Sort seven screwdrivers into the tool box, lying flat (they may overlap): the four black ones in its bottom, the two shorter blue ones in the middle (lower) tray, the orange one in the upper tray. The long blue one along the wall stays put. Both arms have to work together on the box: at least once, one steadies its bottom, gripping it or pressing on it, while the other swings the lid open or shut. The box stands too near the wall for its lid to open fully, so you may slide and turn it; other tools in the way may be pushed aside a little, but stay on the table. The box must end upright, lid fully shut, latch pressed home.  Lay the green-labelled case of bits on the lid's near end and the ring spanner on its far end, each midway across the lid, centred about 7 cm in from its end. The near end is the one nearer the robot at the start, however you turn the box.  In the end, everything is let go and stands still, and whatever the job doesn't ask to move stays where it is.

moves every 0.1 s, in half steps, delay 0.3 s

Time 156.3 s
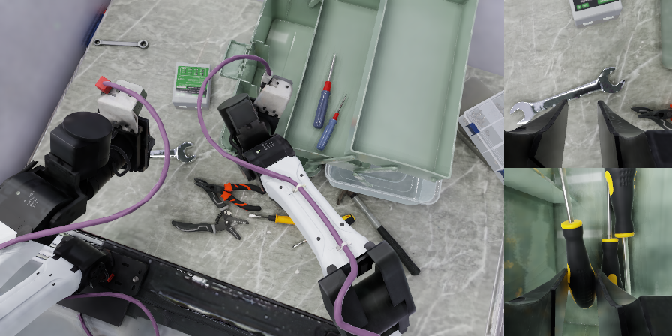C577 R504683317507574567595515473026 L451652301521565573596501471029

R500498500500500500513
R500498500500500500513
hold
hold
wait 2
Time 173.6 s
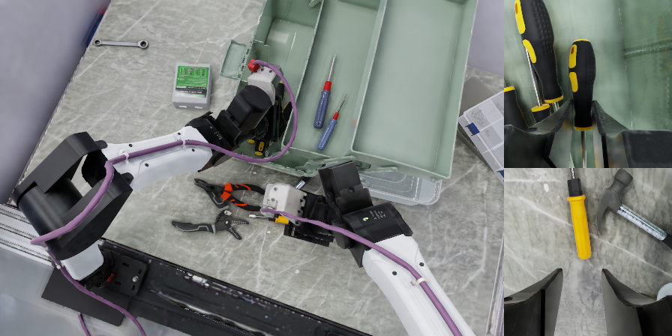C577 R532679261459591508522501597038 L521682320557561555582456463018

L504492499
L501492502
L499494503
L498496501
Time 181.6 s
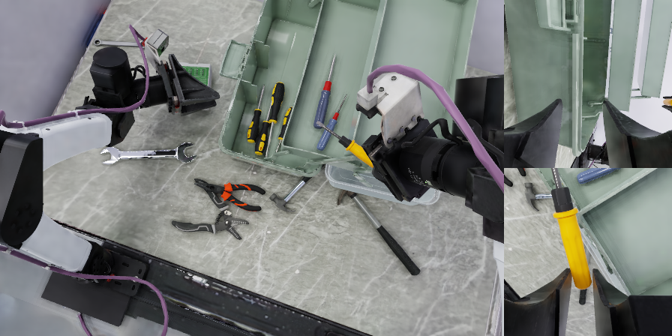C577 R552624280471587539573494568021 L484661325591523534525403497040

R558480550510520503490 L491516475494508483500
R556480550511518502490 L493502479499508485500
R565476564514522504490 L493500479500508487500
R553478549513518502490 L491510480497506491500
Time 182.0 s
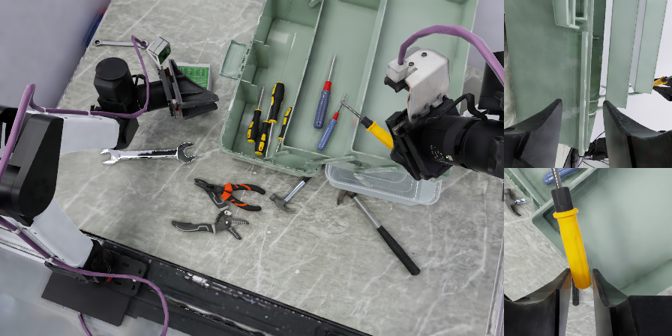C577 R561625288475588541580494560020 L483664325594515532516401501040

R548502538511516502490 L490510478496506495500
R534516524510512503490 L493508479499506496500
R530522525513510502490 L493506479
R528508526517508500490 L493508479
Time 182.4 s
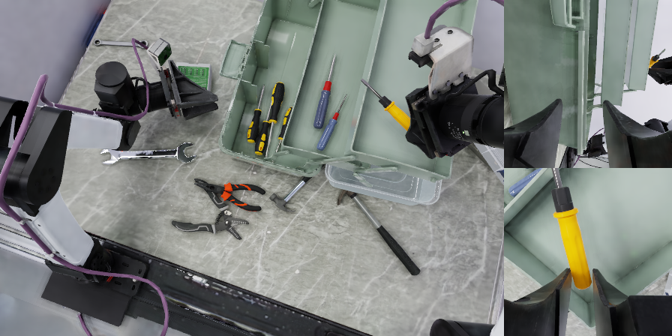C577 R568627296478587544584494554020 L483664325595510531510401500040

R526490525523508500490 L493510479
R522478520523506500483 L492512484
R518470515523506500483 L494508489
R515466514523504500483 L499504496
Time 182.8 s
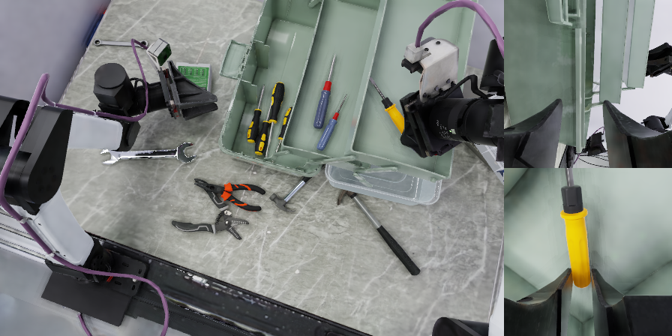C577 R570638298478589540585498552018 L483663324595509530509400500040

R515472512521504499490
R515478512519504500490
R515484512515504501490
R515490512513504502490
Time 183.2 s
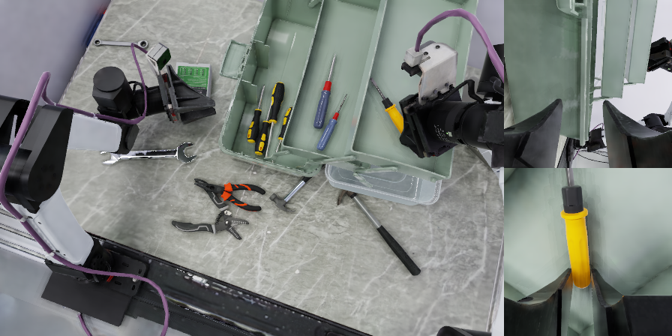C577 R571640298479588543586496551018 L482664323596509528509400501040

R515490512511504500490
R514492510511504500490
R514490510509504501490
R515490507507504502490
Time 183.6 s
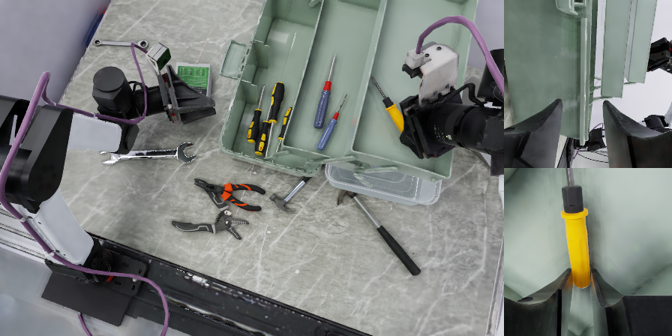C577 R571640299479586546586494551018 L482664322596509528509400500040

R515490505507504502490
R515490505507504502490
R513492506506504500490
R510492503
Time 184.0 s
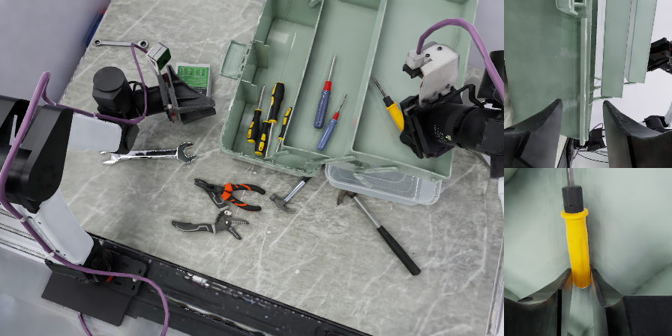C577 R571640299479586547586493551018 L482664322596509528509400500040

R506492500
R503492497
R503492497
R503492497
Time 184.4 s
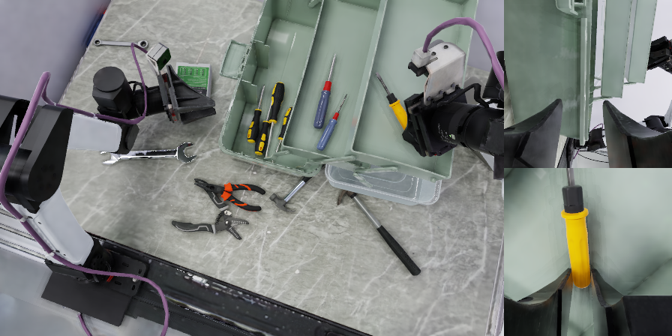C577 R573640300479584549586493550018 L482664322596509528509400501040

R503492497
R503492497
R501492497
R501492497
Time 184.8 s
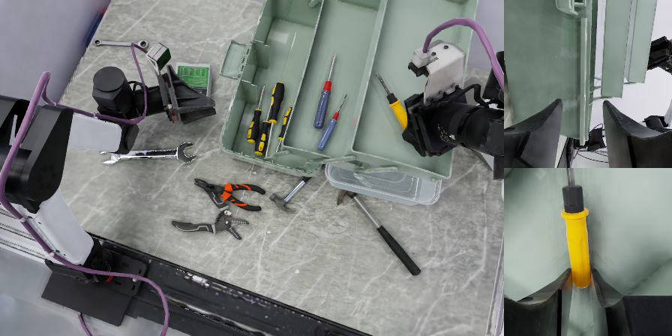C577 R573640300479584549586493550018 L482664322596509528509400501040

R499494498
R497494499
R497494499
R495494498
R496494499
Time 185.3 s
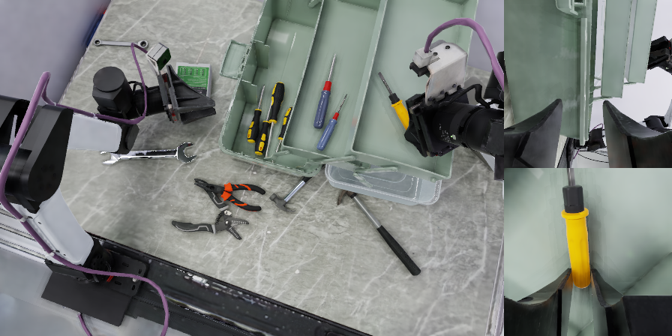C577 R574640300480585550587491549018 L482664322596509528509400501040

R496494499
R497498499
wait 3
R496500499499498503515
R498498501499498503515
R498498501501498502514
R499498503
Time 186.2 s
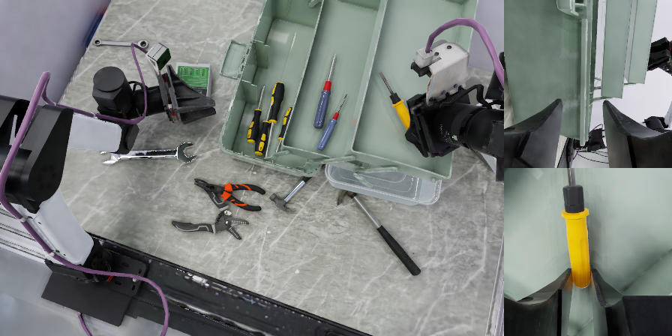C577 R574639300480584550587491549018 L482664323596509528509400501040

R499498504
R499498504
R499498504
R498448501
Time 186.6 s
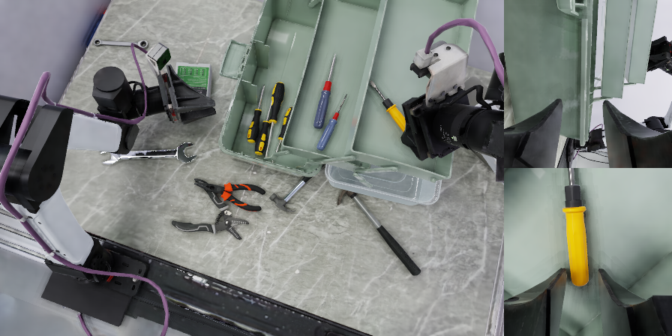C577 R573639299480585549587492549032 L482664323596509528509400501040

R495400498
R496392478503510509500
R497434450498518520500
R500510411484528533500
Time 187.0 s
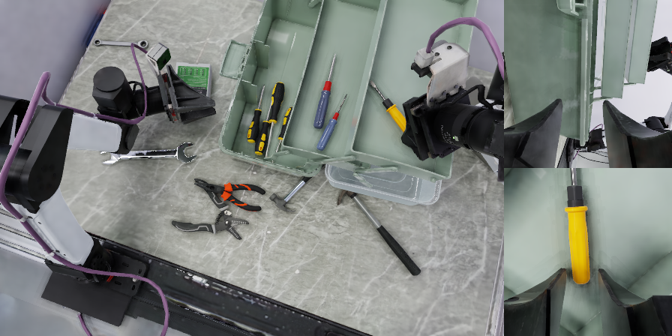C577 R573635300479584551587492549032 L482664323596509528509400501040

R507528400484534540500
R506514404496538542505
R504494422510540541505
R501492432515540541506
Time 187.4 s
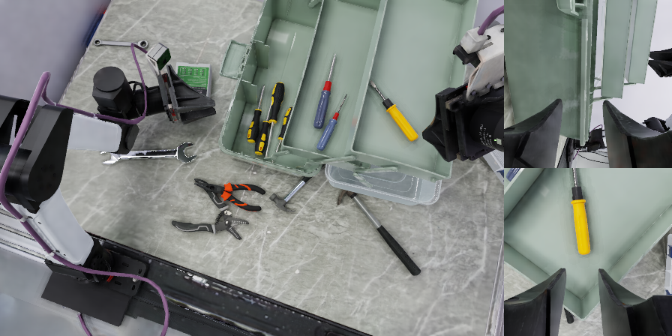C577 R574623293477580555591497542032 L482664323596509528509400501040

R501500436515540543500
R503506444513538544500
R507512447513538544500
R509516454512538545500
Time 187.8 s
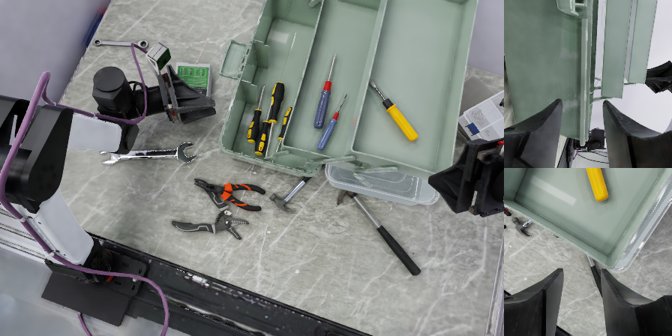C577 R575622276475575561596514522037 L482664323596509528509400501040

R511522458512536545500
R512528468512536545506
R514534474512534545506
R519540483512534545506
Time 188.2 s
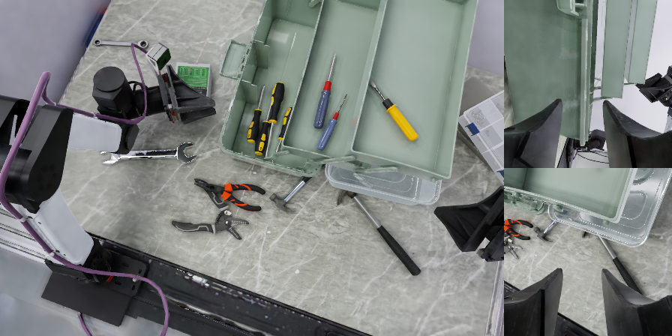C577 R578623264475566571595532503038 L482664323596509528509400501040

R523542488512534545500
R527548497512534545500
R526554501513534544500
R531560510513534542500
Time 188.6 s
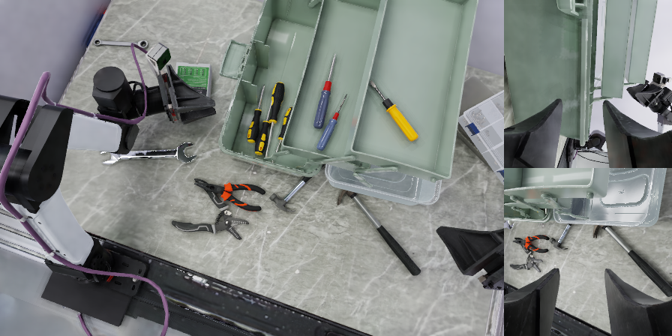C577 R581627257479558579585551486045 L482664323596509528509400501040

R535562515515534541500
R541564526515536541506
R545568531515536541506
R546570533516538539506
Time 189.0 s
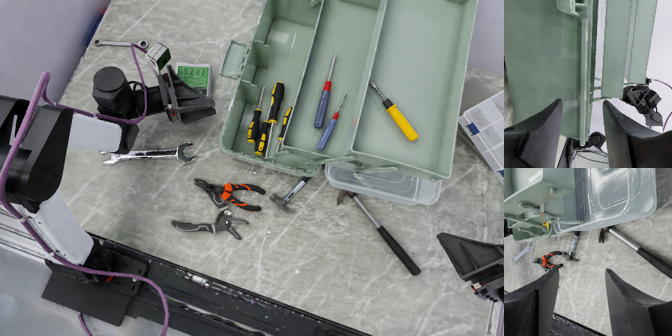C577 R584636254484551585568568473045 L482664323596509528509400501040

R550570533516538539500
R552572533516540539500
R554572534516540539500
R554570534515542537500
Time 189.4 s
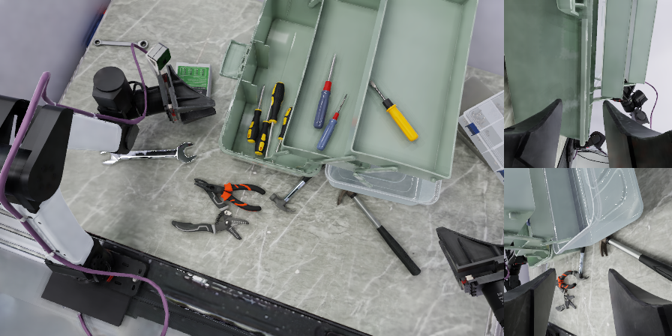C577 R590647256491544589547581465052 L482664323596509528509400501040

R558568532516544534500
R559564536516546533506
R561558542515548531506
R556544550516546526506
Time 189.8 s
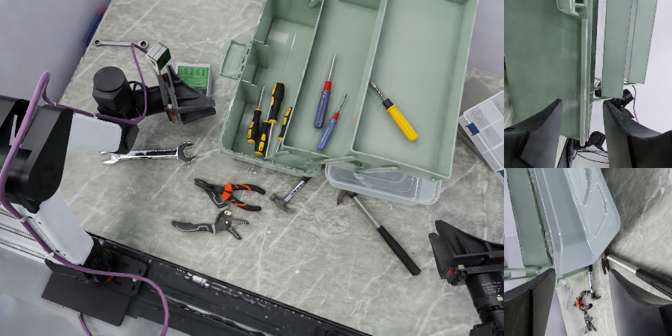C577 R595660259498540592521590461053 L482664323596509528509400501040

R549528555516544522500
R538514554516538516500
R530502536513528508500
R527502529511526507500
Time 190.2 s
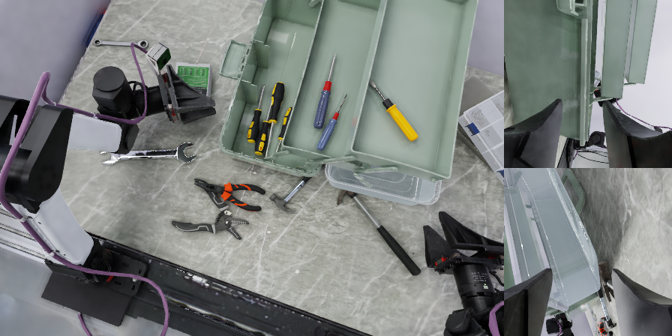C577 R602672264509539592494592461059 L482664323596509528509400501040

R521504524509522507500
R516512526505520509500
R512518523503518509500
R514512523503518508500
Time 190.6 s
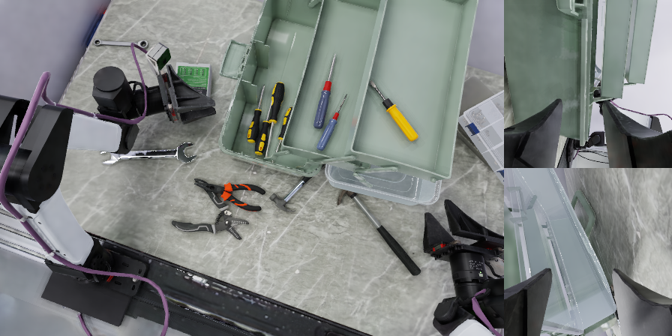C577 R605673270516535592484593468060 L482664323596509528509400501040

R516510522504518505500
R517508524504516505500
R519508523503516503500
R517504519503512501500
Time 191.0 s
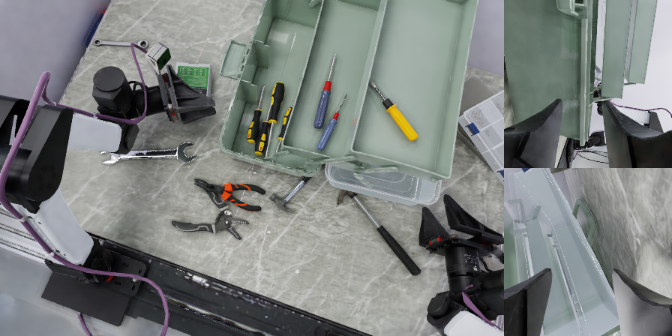C577 R605675273519535592476592469060 L482664323596509528509400501040

R516500516504510499500
R515498512503508497500
R512500511502506495500
R510502511502506495500
